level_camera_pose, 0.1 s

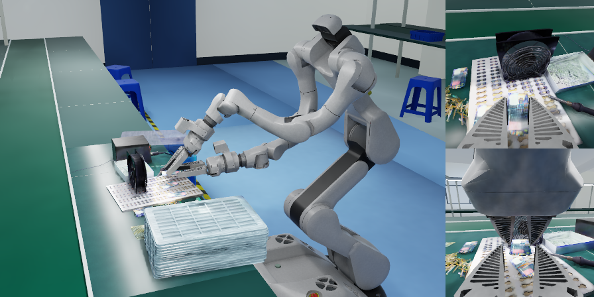R -171 760 1817, -97 11 -20, -20 1 98, 63. L -214 750 1811, -64 75 -14, -22 0 98, 42. Camera 833, 0 34 94, 100 0 0
R457690704403511480480501598063 L447687703436575486478500598042

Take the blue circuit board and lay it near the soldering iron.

R456690704403511480479500598063 L447687703436575486478500598038
